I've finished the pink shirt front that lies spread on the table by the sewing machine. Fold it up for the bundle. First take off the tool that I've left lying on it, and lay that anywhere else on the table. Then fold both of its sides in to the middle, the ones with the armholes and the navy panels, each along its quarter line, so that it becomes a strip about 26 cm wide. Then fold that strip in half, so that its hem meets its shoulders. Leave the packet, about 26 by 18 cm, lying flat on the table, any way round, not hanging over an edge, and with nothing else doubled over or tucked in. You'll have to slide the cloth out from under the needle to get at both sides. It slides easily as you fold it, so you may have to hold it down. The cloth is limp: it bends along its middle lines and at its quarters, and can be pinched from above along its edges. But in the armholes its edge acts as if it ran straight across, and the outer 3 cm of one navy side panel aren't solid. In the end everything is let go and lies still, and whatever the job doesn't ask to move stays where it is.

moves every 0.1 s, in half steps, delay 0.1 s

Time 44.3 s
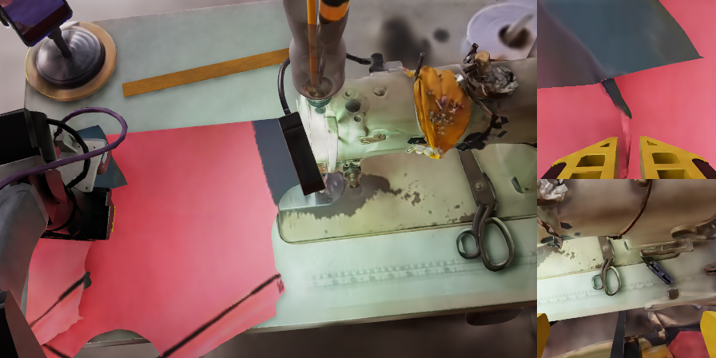C565 R570646318502590544600500495093 L424709328504597525600498490009

L497518512502494504492
L497512510502494504526
L499508508502496502526
L499504506502496502520
L499502506
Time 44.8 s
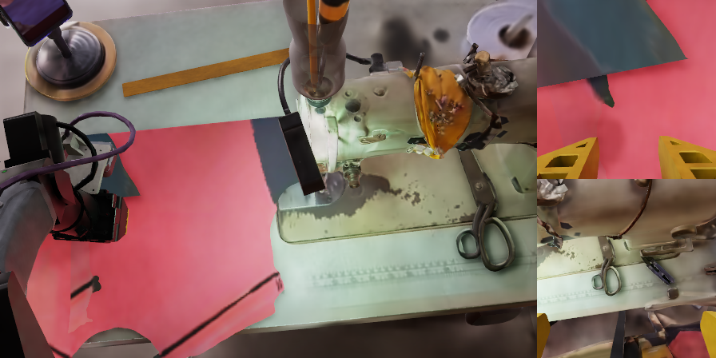C565 R570646318502590544600500495093 L424711329503597525600499491033

L498502504
L498502502
L500480502
L500460502
L500444502
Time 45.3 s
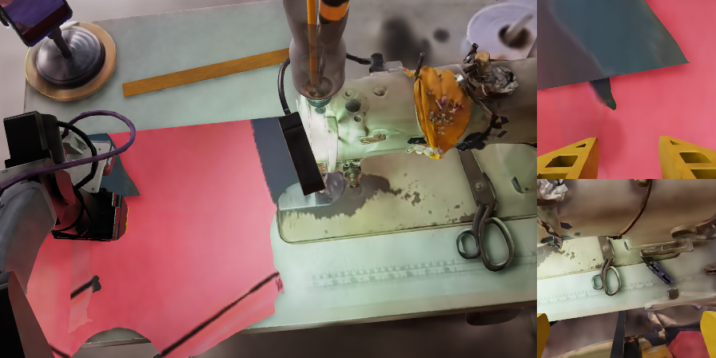C565 R570646318502590544600500495093 L424710329502597526600500492033

L498428504
L498436504
L500450500
L502464496
L500468498
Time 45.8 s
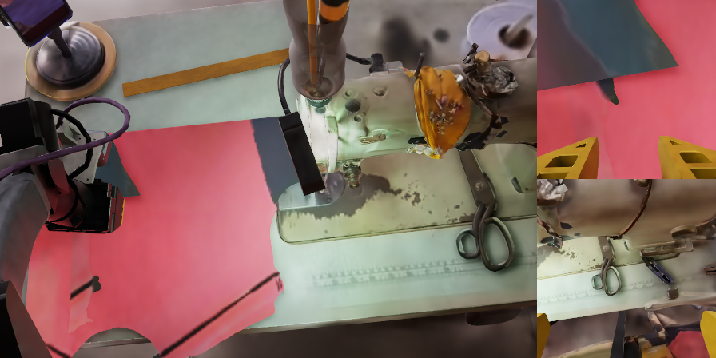C565 R570646318502590544600500495093 L424705329502597525600499493033

L500468502
L498468504
L499470506
L498480504
L500492500
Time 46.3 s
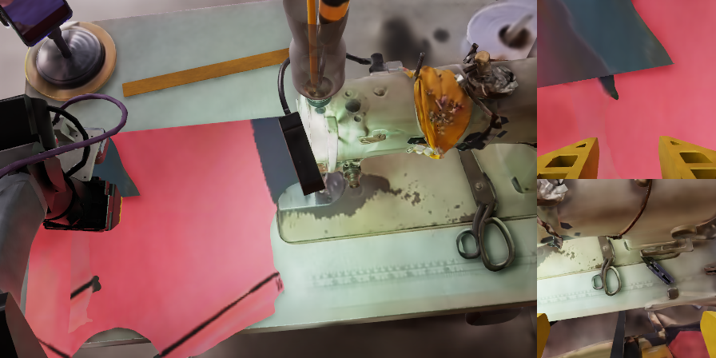C565 R570646318502590544600500495093 L424701330502596527600500493033

hold
hold
hold
hold
L530502495508502499500
L557504488516502498500
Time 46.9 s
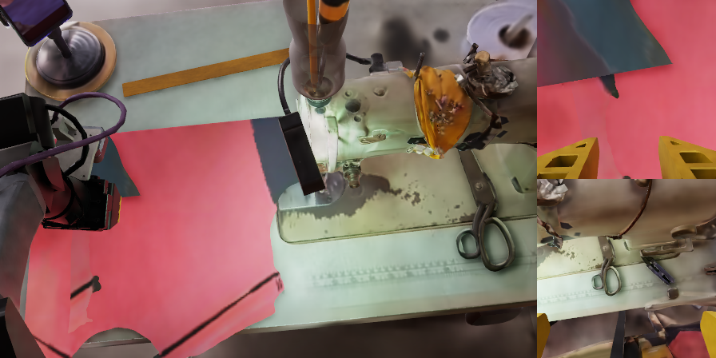C565 R570646318502590544600500495093 L424701329502597526600500493033

L574508480520504498500
L578510481524502497500
L578510491528498497500
L574512496528498495500
L572510498530496495500
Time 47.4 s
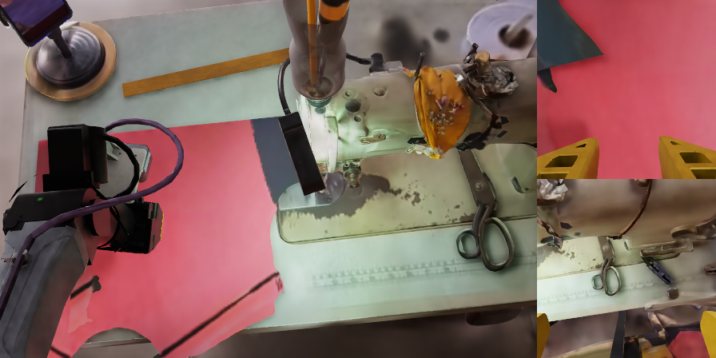C565 R570646318502590544600500495093 L440701324505593536599500486033

L572508500530494495500
L570506500530494497500
L570506500532494496500
L568504500534492496500
L566504501532492494500
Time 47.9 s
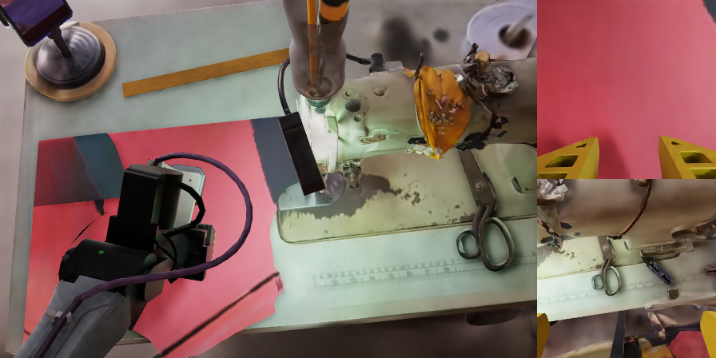C565 R570646318502590544600500495093 L459703319509586550598501481033

L567502503526490495500
L569500504520486496500
L567502503514486496500
L566510501508486497500
L567504505508484497500
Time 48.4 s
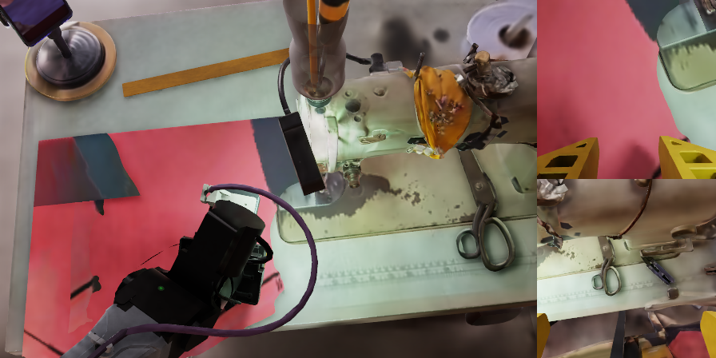C565 R570646318502590544600500495093 L475705314510583555598502479033

L568494511510486497500
L550492515511486495500
L530508515510486497500
L520522514508488499500
L520528514508490499500
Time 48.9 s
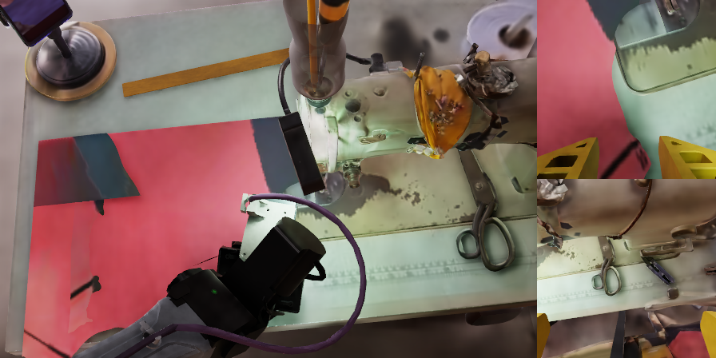C565 R570646318502590544600500495093 L484705312509582557598501482033

L520526514508494497500
L518522514508494497500
L511518513508494497500
L505522509506496499500
L499524510506496499500
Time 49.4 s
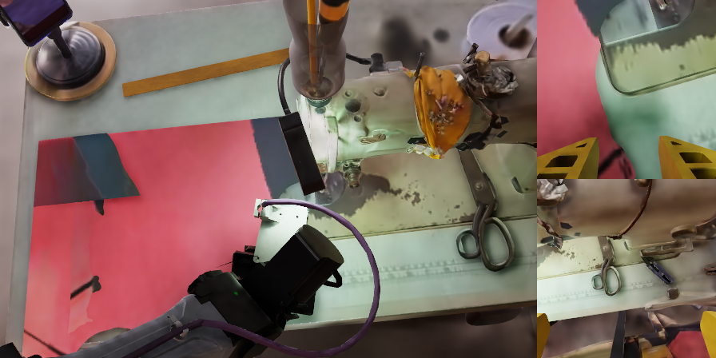C565 R570646318502590544600500495093 L488708313509581558599500484033

L497530508504496502500
L493536507
L491532505
L490526503
L492522503
